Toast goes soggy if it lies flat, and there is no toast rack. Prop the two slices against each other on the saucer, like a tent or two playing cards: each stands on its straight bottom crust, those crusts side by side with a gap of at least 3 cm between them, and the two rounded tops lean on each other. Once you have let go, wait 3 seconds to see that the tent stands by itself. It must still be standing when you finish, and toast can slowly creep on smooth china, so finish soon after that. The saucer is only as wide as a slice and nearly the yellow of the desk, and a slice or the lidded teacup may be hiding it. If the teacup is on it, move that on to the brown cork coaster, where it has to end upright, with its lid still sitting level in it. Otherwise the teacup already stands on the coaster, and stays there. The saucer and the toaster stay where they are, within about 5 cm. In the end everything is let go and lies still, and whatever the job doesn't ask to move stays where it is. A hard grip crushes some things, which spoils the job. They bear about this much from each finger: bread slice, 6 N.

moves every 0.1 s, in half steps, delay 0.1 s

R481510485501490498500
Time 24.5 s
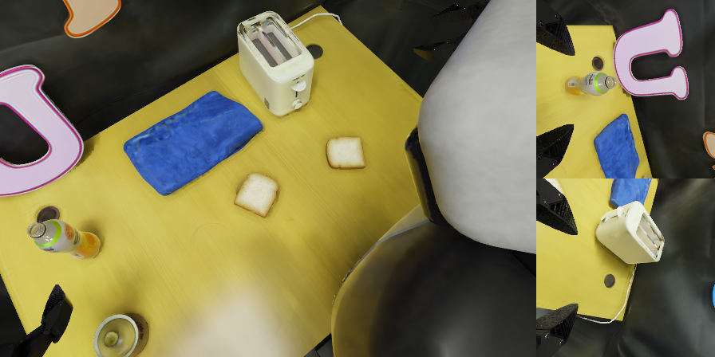C569 R584642393432560542552498586093e616635290 L403640258476557579596504527093e492633188

R462520471501482496500
R433538446499468494500e537492472
R414546431500456493500e551486472
R411556418498450489500
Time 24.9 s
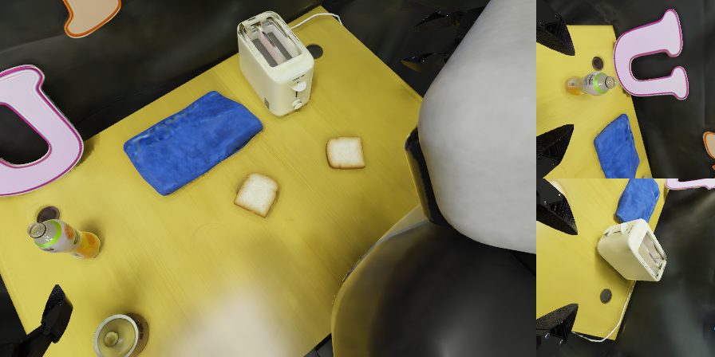C569 R574646386427561532537496593093e619635288 L403640258476557579596504527093e492633188

R408556419498448489500
R403554418500446490500e546480518
R402554420500446490500e554476535
R407558416499444487500
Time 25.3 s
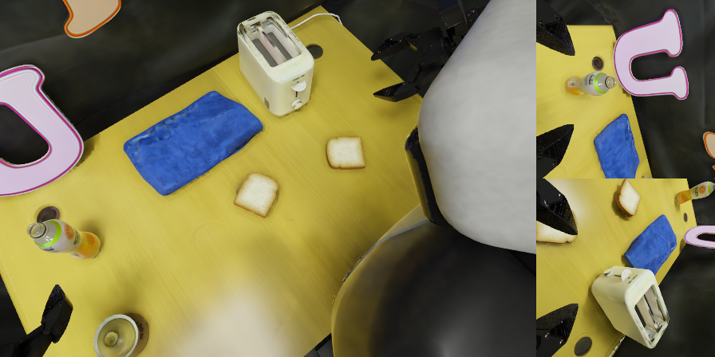C569 R557655373425565508505493600093e626632287 L403640258476557579596504527093e492633188

R406556418499444487500
R403552423501444488500
R402550424502442490500e483488583
R403550423501442491500e470486589
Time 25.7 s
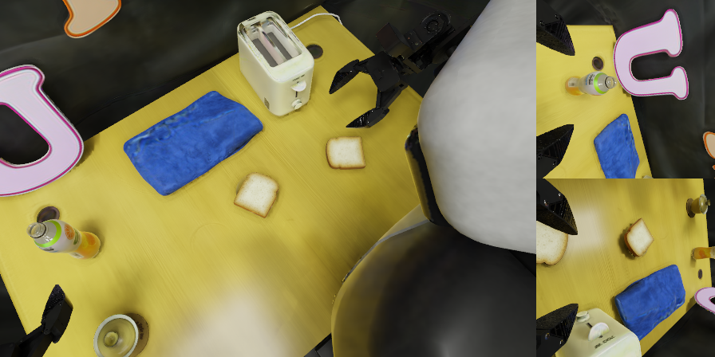C569 R536667354435572477461495592093e627630300 L403640258476557579596504527093e492633188

R406550425501444488500
R404550424501446488500
R400546426501446491500
R402544427501450491500e398490563
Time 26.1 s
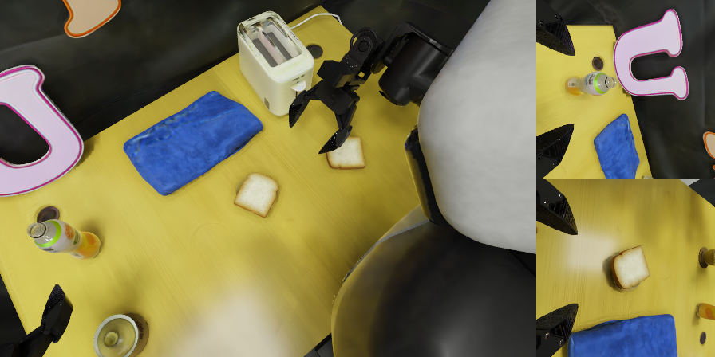C569 R518678339454576455429498570093e615629315 L403640258476557579596504527093e492633188

R406542432503454492500e392484557
R428532450502464494500
R446524462501474496500
R474512485502486497500
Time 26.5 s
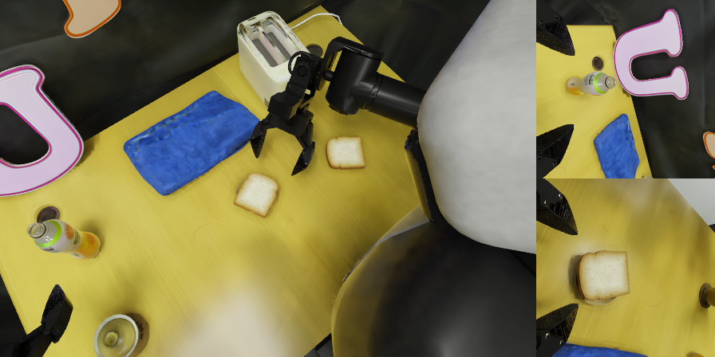C569 R503685327471578445413502549093e598627323 L403640258476557579596504527093e492633188

R491502496e489492512
Re503494509
hold
hold
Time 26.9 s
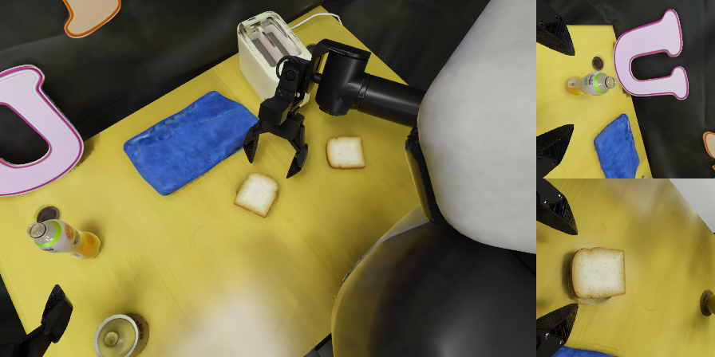C569 R500687325475579444410503543093e593626325 L403640258476557579596504527093e492633188

hold
R492518497
R485536494503500502500
R486544488
R491542489
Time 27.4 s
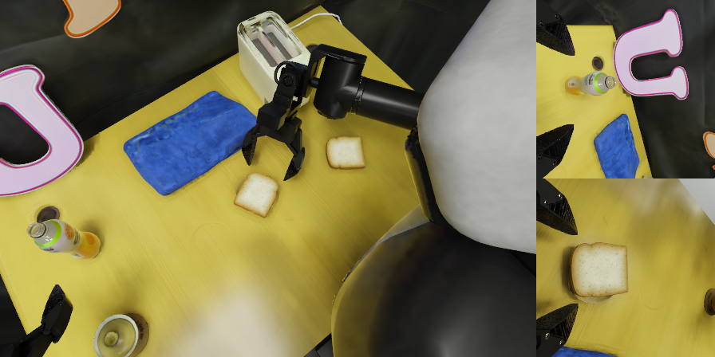C569 R498691324474580445410501544093e592626325 L403640258476557579596504527093e492633188

R492534487e491496506
R491528484e495496507
R493516483
R492510477
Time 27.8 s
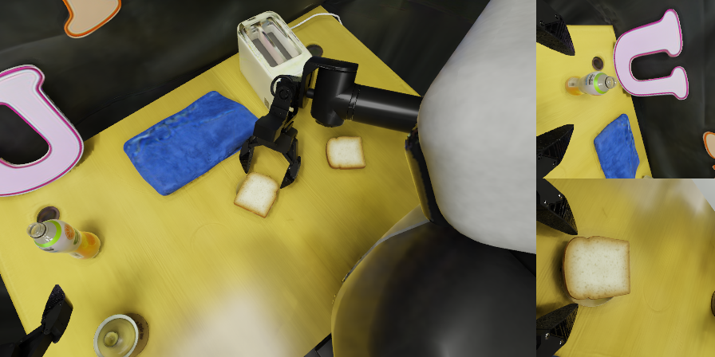C569 R496698322474580445410501544093e590626325 L403640258476557579596504527093e492633188

R491502482502498501487
R498502489500500500487
R501502496500500500489
R501502496499500502494
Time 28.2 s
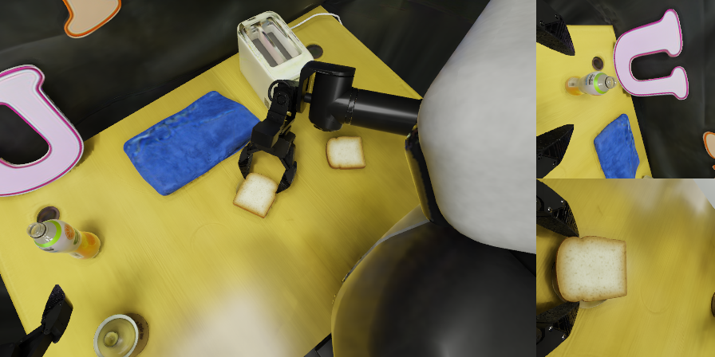C569 R495698320474580446410501543085e589626324 L403640258476557579596504527093e492633188

R501502496
R502502497e503494509
R503478499e510492514
R502454501
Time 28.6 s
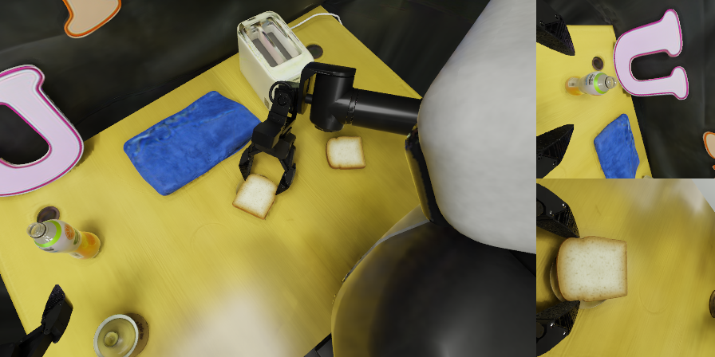C569 R495698319474580445410501544081e590626324 L403640258476557579596504527093e492633188

R496440499
R496442499
R498466499
R498486499
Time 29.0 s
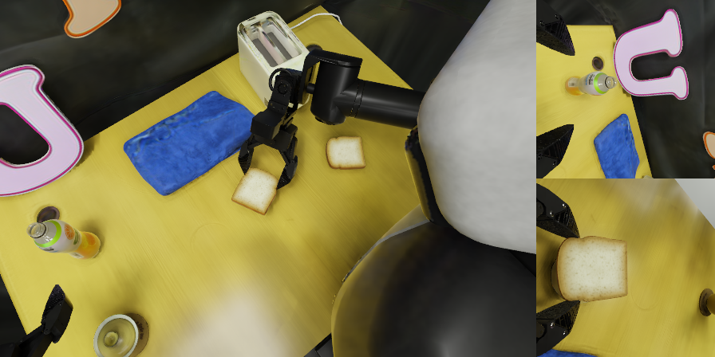C569 R495688319474580446410500543080e592625326 L403640258476557579596504527093e492633188

hold
hold
hold
R498492499514490505500
R496484499528480509500
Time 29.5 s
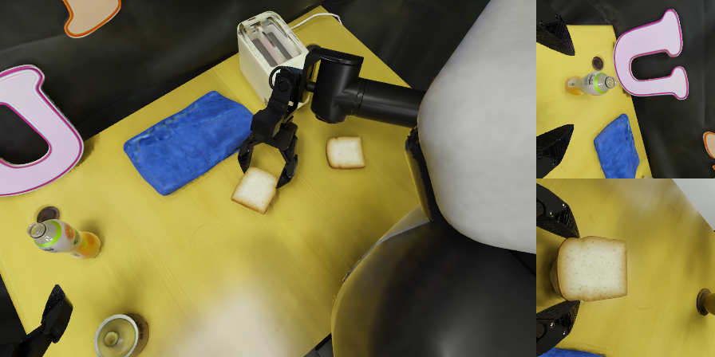C569 R495687319474581447409499542080e593625327 L403640258476557579596504527093e492633188

R491474499540468516500
R489472502547464520500
R490472500548462521500
R492472497548462519500
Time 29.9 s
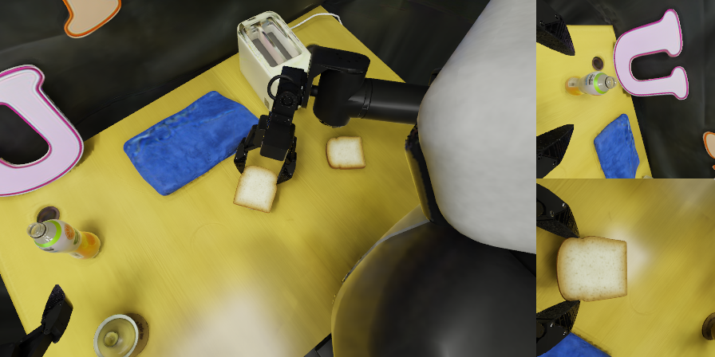C569 R494683320474590466404480519080e596623329 L403640258476557579596504527093e492633188

R492472497548462519500
R491470499550462520500
R493472500550462520500
R491472496548462519500
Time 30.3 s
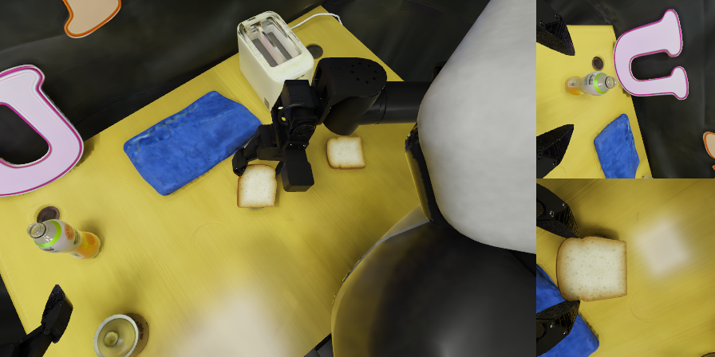C569 R493678320467594492407466484080e600620332 L403640258476557579596504527093e492633188

R491476496548462519500
R491476496548462519500
R493482495548462519500
R493486495548462519500
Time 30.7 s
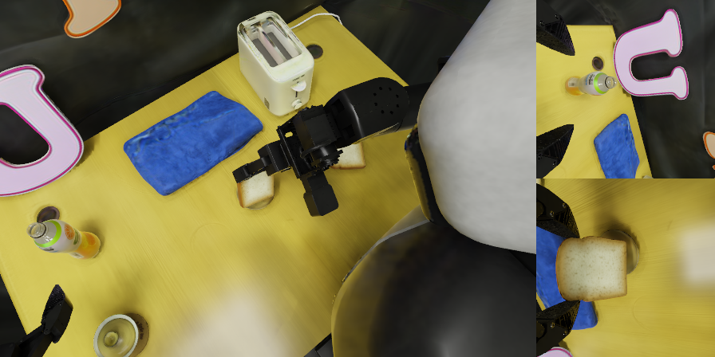C569 R491674321456589512419466453080e603618335 L403640258476557579596504527093e492633188

R496492495549462517500
R495496494549462517500
R495502494546462518500
R495506494546462518500
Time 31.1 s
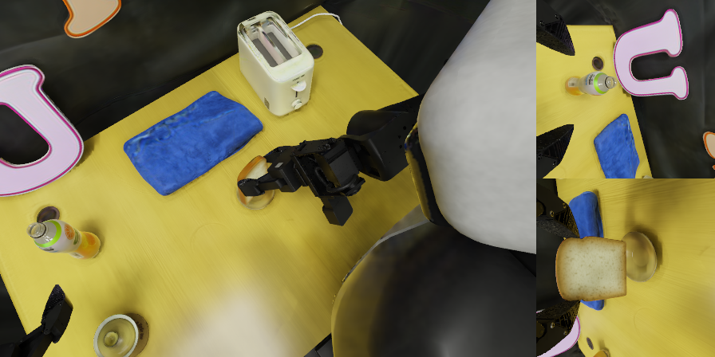C569 R489671321439574528440479423080e607616336 L403640258476557579596504527093e492633188

R498510496540468513500
R500512493532474510500e521500495
R501508498518486505500e513502495
R506510495
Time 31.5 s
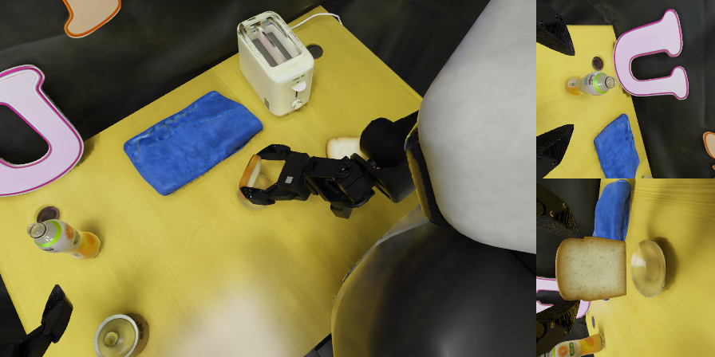C569 R488672321424557532461499408080e612615337 L403640258476557579596504527093e492633188

R502504497
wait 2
R501502498
R501502498
hold
R485510504499500497500
R469518510498502496500
R458520515498502496500
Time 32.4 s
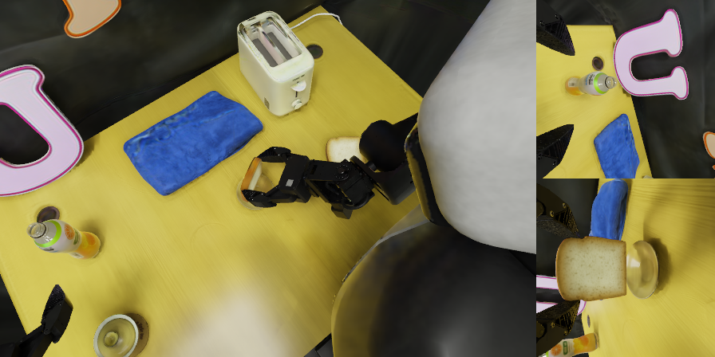C569 R487675321425558531462500407080e611615336 L403640258476557579596504527093e492633188

R458524515
R472522512
R483516507
R491508503
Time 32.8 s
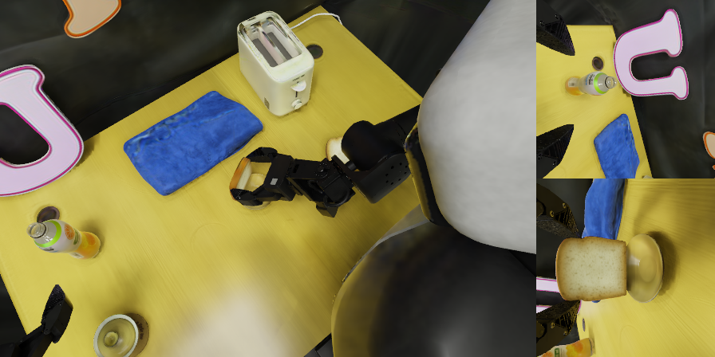C569 R481679323426560531462501408080e605618335 L403640258476557579596504527093e492633188

R493502500
R496500499498500499506
R496500499498500499506
R494498501500500500512
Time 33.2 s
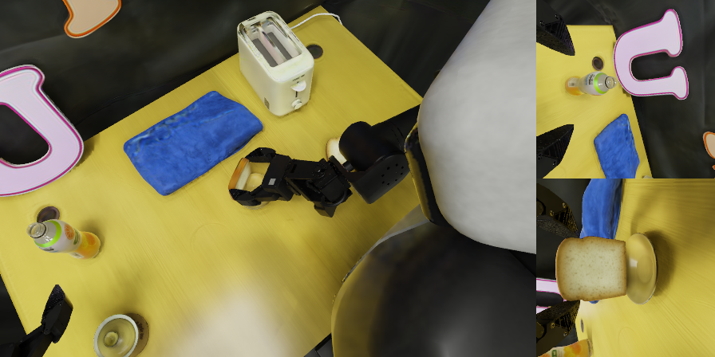C569 R480681324426560531462500408081e604618335 L403640258476557579596504527093e492633188

R494498501500500500509
R494496501500500500506
R496496502
R496496502
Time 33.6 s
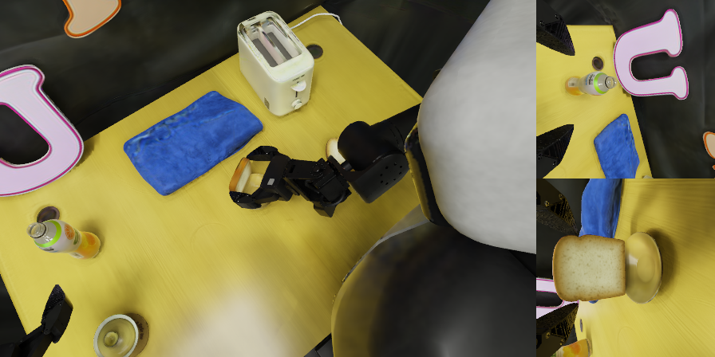C569 R480681324427560531462500408092e604618335 L403640258476557579596504527093e492633188

hold
hold
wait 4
R519486494
R537472485
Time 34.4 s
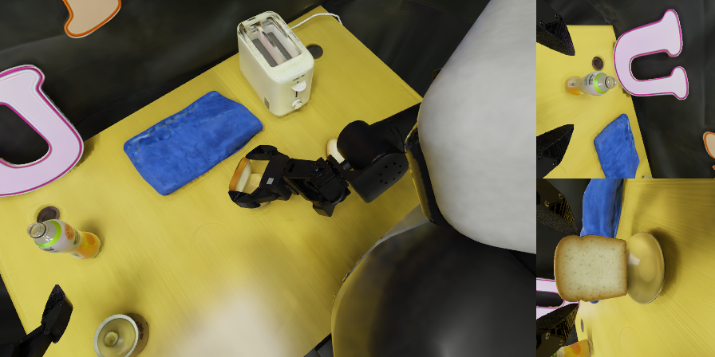C569 R480680324426560531462500408092e604618335 L403640258476557579596504527093e492633188

R565476491488514504500
R583490499477528506500
R590510511468540504500
R583518517462546505500
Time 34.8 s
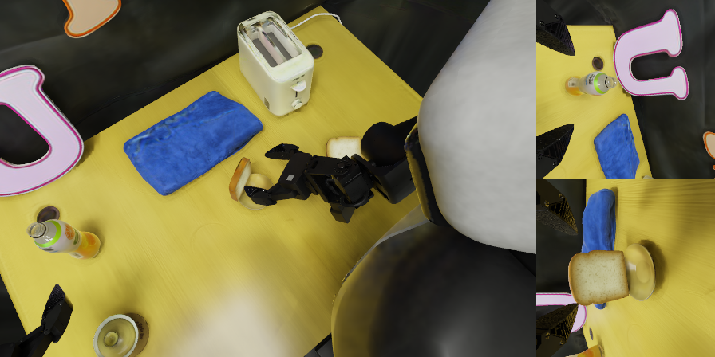C569 R492675324429561535449489415092e615616334 L403640258476557579596504527093e492633188

R580522519461550504500
R576522516461550504500
R570518515461548507500
R569518516461548507500
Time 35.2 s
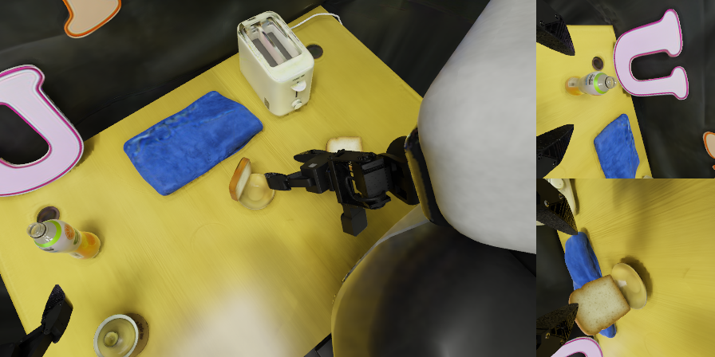C569 R505678328438568540427469439092e625617328 L403640258476557579596504527093e492633188

R566518514461548504500
R561516513461548504500
R559514514461548507500e535502464
R560514515462548505500e535502464
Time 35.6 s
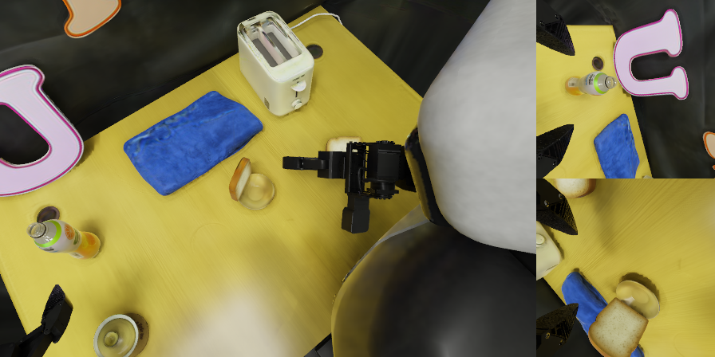C569 R518681332450577539414452485092e633616322 L403640258476557579596504527093e492633188

R560512515462550505500
R557510516463550508500
R557512513463548508500
R559512514462548505500
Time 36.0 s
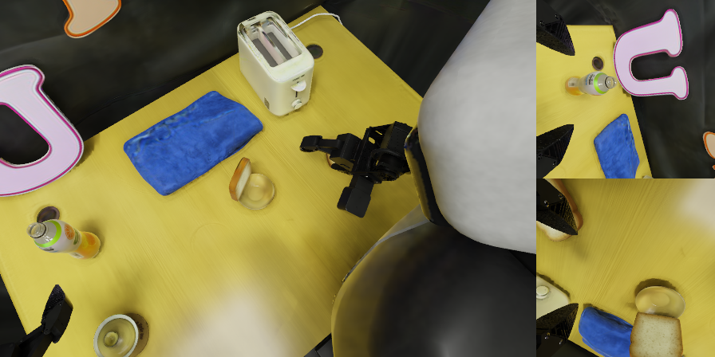C569 R530683335459585533419449529092e639616317 L403640258476557579596504527093e492633188

R557510516462550505500
R557508520463550508500
R560510519463548508500
R564510523464550507500
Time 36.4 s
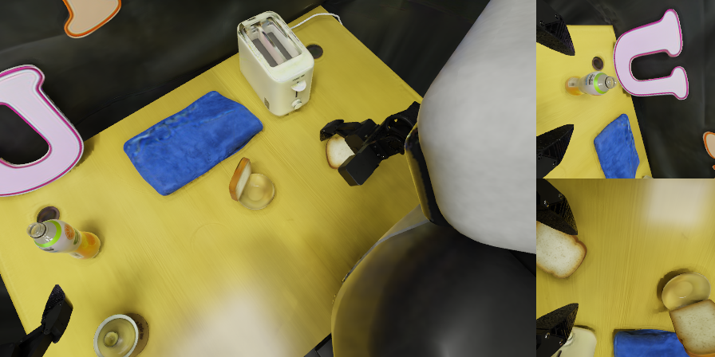C569 R541686338464591521439460568092e644614313 L403640258476557579596504527093e492633188

R568510525465550505500
R568510525464550507500
R574510530465552508500
R582514533465552505500
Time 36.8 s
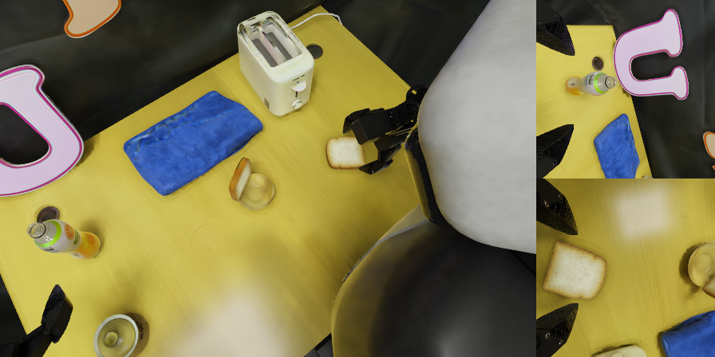C569 R553688342464593508469481593092e649613305 L403640258476557579596504527093e492633188

R575514528471542504500
R562512526478534504500
R538508512487520501500
R517504504496508499500
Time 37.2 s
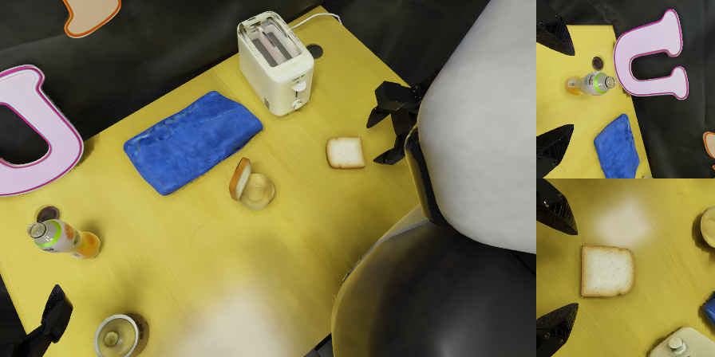C569 R565690346462593500494498600092e651614296 L403640258476557579596504527093e492633188

hold
hold
hold
hold
hold
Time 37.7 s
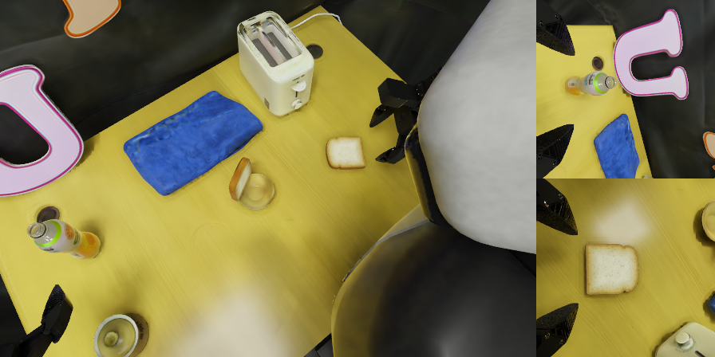C569 R566690347462593499497500600092e651614295 L403640258476557579596504527093e492633188

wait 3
R492516502
R483534500
R479540502
R479538505
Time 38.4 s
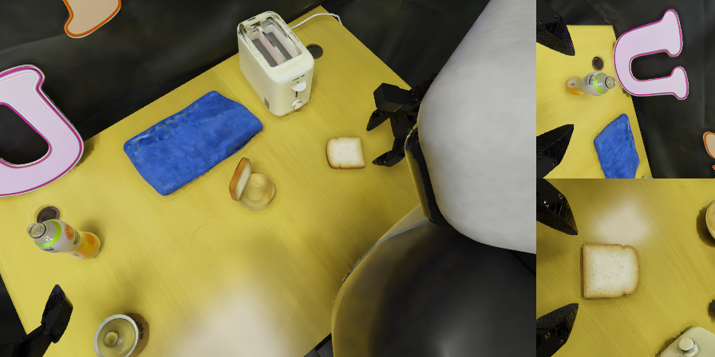C569 R565693346463593499497500600092e650615295 L403640258476557579596504527093e492633188

R484532506
R487528505
R488524504
R488524504
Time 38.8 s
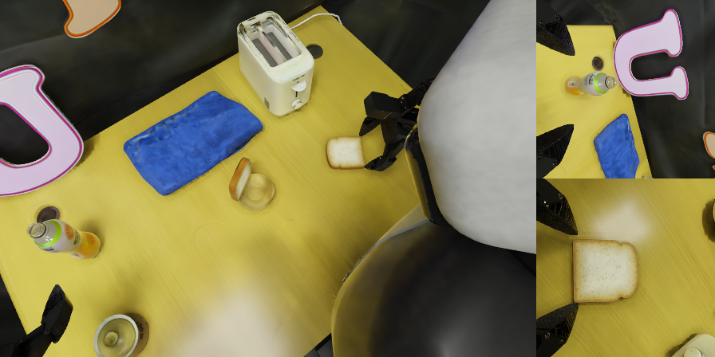C569 R562701346462593498497501600092e646619295 L403640258476557579596504527093e492633188

R492514504503500499489
R495504504503500499489
R497498505503500499490
R497498505503500499495
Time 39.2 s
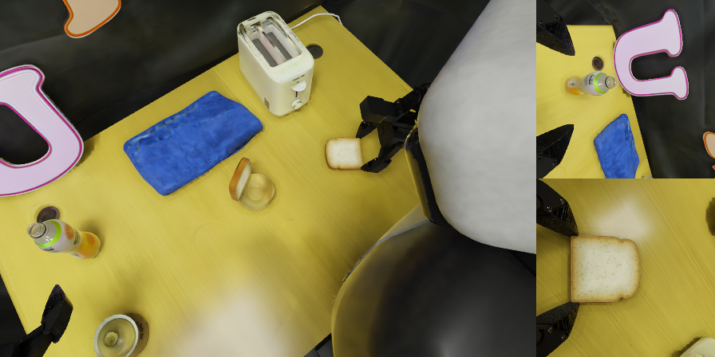C569 R561704346463593499497500600085e645620295 L403640258476557579596504527093e492633188

R498500503
R498498503
R498474503
R498452503
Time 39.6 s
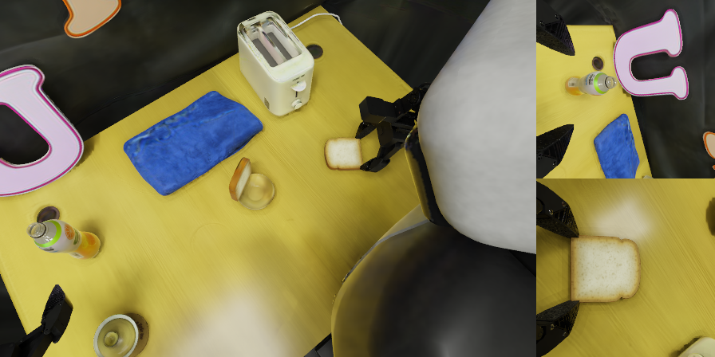C569 R561703346463593500497499600083e645620296 L403640258476557579596504527093e492633188

R499442504
R503446502
R503468499
R502490501
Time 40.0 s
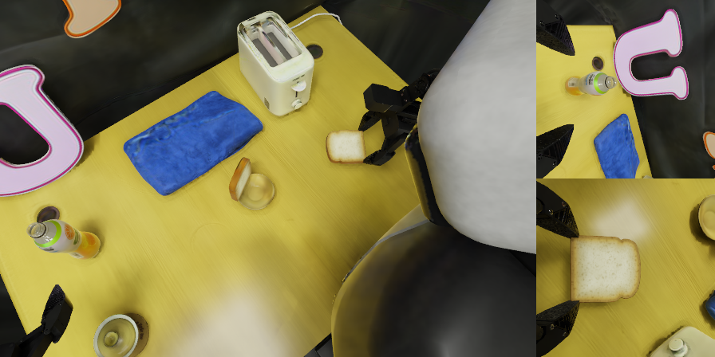C569 R560693347463593500497499600083e646618297 L403640258476557579596504527093e492633188

R504502498
R504502498
R504502498
R504502498
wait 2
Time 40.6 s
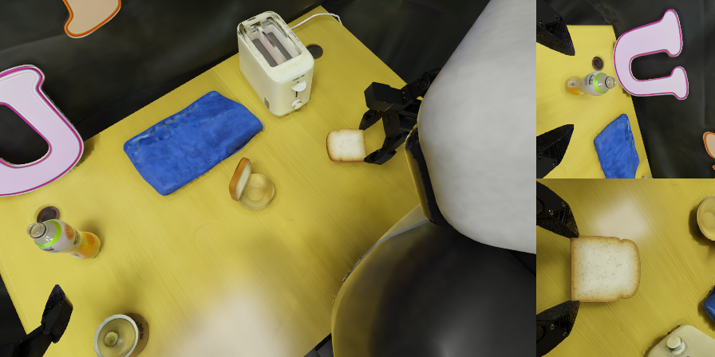C569 R560692347463593500497499600083e647618297 L403640258476557579596504527093e492633188

hold
R476486496498502513500 L523500516502502497495
R450474492499502526500 L547500530505504493495
R417456486501504544500 L583500553508508489488
R396444481502504557500 L602500566509508487490
R390440480500506563500 L617500577510510485484e544504499
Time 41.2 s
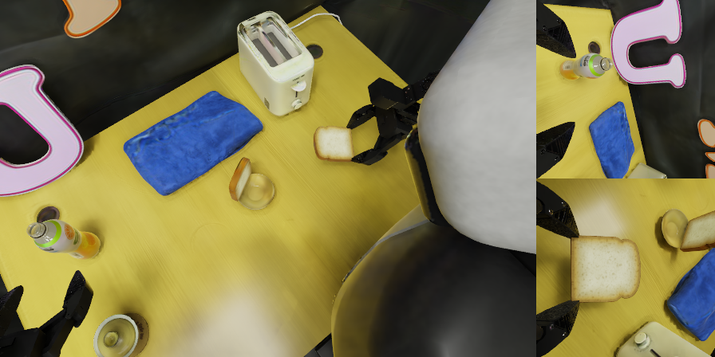C569 R550687345447585500497498600083e645620290 L411639264480555581597499525087e496634190

R390440482499506565500 L621500579511512484488e544502496
R388442483499506565500 L621500574509512484483
R388442483497506564500 L622498577510512482488
R386442482498506562500 L623498578511512484483
